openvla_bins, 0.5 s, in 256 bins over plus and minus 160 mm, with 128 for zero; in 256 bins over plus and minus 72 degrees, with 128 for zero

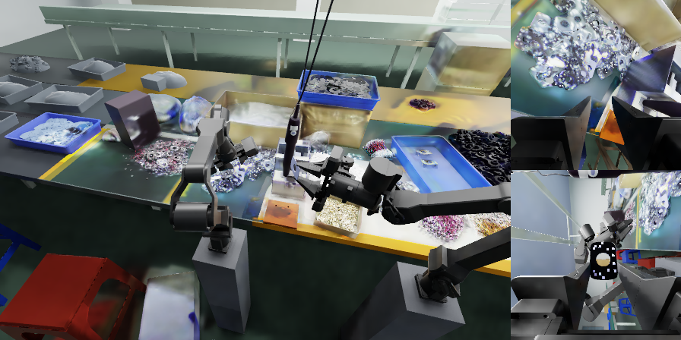R 117 4 637, -89 -35 31, -6 75 66, 37. L -66 -19 843, 24 35 90, 91 -41 -8, 31. Camera 715, 0 -73 -68

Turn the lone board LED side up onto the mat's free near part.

128 128 128 128 128 128 92 70 153 143 92 97 97 90
